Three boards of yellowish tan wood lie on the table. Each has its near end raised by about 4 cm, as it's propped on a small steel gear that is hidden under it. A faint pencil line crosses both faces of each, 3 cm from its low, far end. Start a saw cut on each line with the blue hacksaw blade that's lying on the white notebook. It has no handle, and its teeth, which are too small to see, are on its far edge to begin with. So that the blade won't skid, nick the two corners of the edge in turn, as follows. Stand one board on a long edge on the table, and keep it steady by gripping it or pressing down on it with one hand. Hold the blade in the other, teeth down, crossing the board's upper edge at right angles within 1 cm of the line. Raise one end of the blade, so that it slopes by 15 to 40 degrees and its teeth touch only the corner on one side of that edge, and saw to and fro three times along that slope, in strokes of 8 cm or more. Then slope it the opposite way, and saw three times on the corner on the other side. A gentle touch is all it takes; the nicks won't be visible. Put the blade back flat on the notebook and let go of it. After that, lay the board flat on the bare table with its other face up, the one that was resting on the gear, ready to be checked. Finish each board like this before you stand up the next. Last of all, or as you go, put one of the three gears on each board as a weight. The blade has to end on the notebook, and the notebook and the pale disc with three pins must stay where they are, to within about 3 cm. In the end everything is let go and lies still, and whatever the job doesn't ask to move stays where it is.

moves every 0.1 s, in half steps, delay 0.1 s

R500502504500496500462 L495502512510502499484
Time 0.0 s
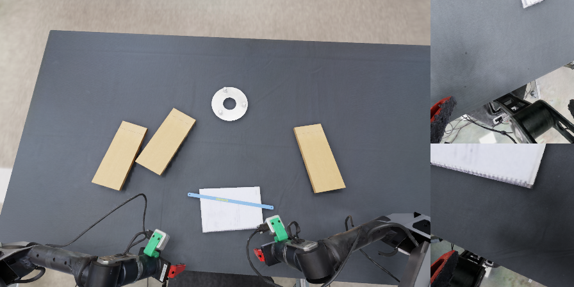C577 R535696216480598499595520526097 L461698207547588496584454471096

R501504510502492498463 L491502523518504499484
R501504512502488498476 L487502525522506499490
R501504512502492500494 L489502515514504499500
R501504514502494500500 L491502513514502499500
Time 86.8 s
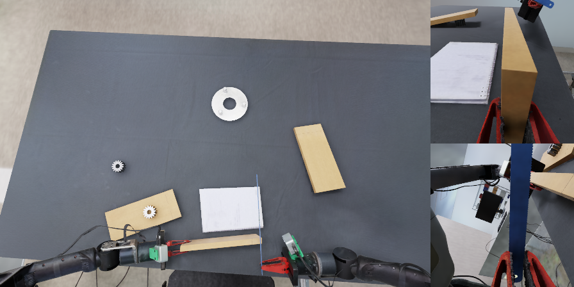C577 R526690204400499498498592539012 L474705216598519508508501400016

R496500500 L503506490
R496502500 L503506490
R496502500 L504508492
R496498500 L502508492
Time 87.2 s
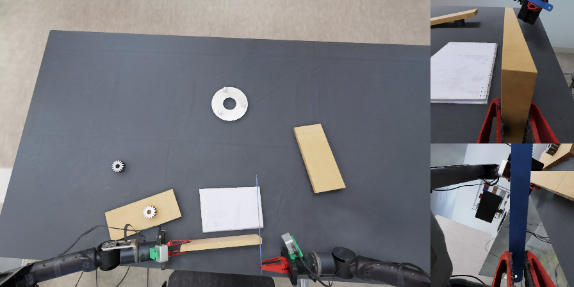C577 R526691204400499498498592539012 L474706216598519508508501400016

R496494500 L502508492
R496494500 L504506492
R496494500 L504506492
R498494500 L504506492
R498496502 L502506492
L502506492
L502506492
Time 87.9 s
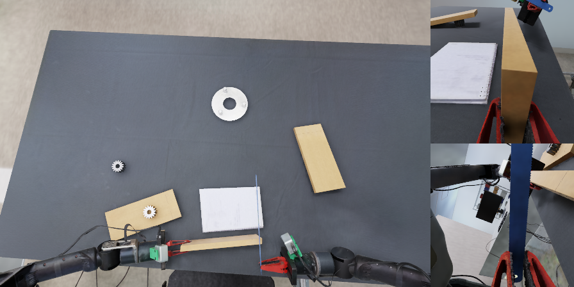C577 R526691203400499497498592539012 L474706216598518508508501400016

L502506492
L502506494
L500506494
L500506496
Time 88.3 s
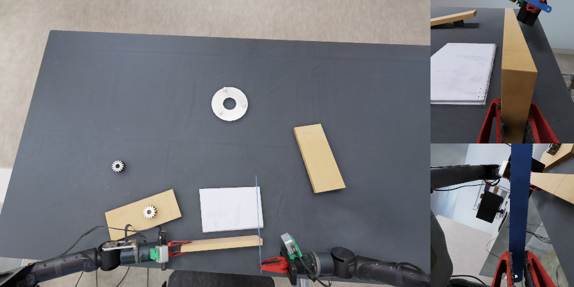C577 R526691203400499497498592539012 L475706216598518507507500400016

L500506496
R493502508498500500508 L500506496
R485502519496500500500 L500506496
R479502523496498500500 L500506496
R480504525496498500500 L500506498
R485504521 L498506496
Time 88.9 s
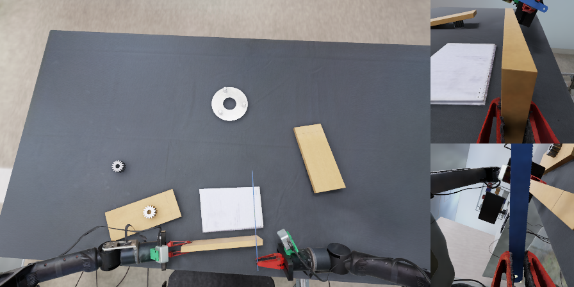C577 R522691207400497497496594535012 L475706216598518507507500400016

R493512512 L500506496
R497520510 L500506496
R498520506 L500506496
R498510502 L498506498
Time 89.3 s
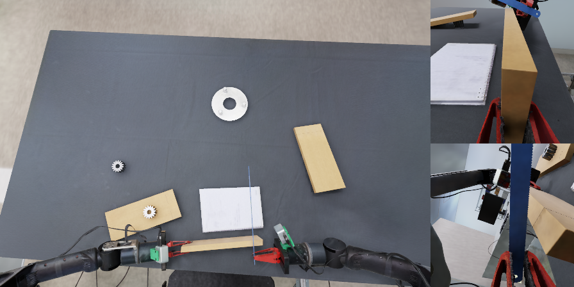C577 R521694210400498497497594535012 L475706216598518507507501400016

R501510488498500500500 L500506498
R505514478496500498500 L498506496
R505512480 L498506496
R505512476 L498506498
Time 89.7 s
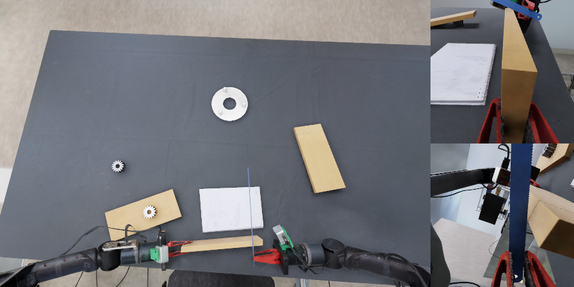C577 R521695208400497497496594534012 L475706216598518507507501400016

R504514472496500496500 L498506498
R504516466494500496500 L498506496
R506516466496500496500 L498506498
R506518466496500496500 L498506498
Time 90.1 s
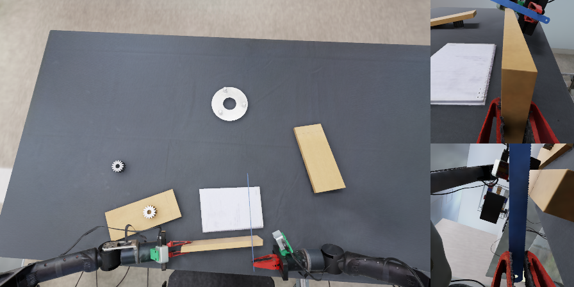C577 R521696204400497496496595532012 L475706216598518507507500400016

R508518465494502496500 L498506498
R506514474496502496500 L498506498
R506514472496500496500 L498506498
R506512470 L498506498
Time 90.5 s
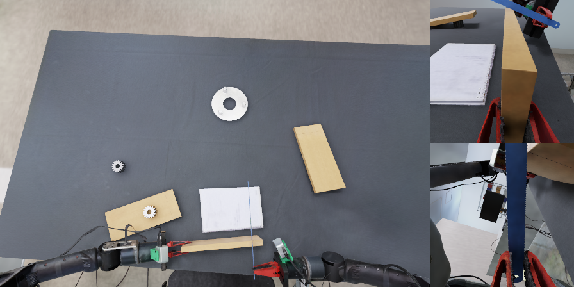C577 R522698198400498497497595530012 L475706216598518507507500400016

R506514466496500496500 L498506498
R506514466494500496500 L498506498
R506514466496500496500 L498506498
R506514466496502496500 L498506498
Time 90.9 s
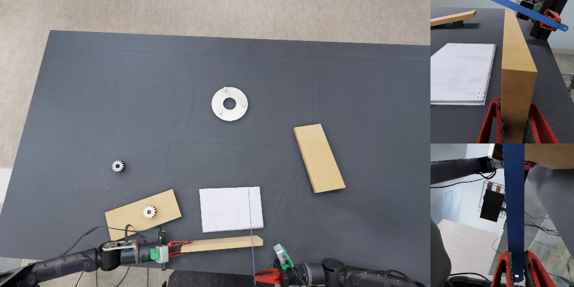C577 R522700192400499497498596528012 L475706216598518507507500400016

R506510472 L498506498
R506508470 L498506498
R506508468496500498508 L498506498
R505506476 L498506498
